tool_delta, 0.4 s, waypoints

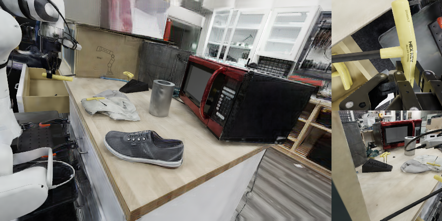R -513 237 775, 0 99 -15, 8 -15 -99, 22. Camera 311, 7 37 93, 98 -19 0

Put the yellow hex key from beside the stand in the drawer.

R400407584523500464479
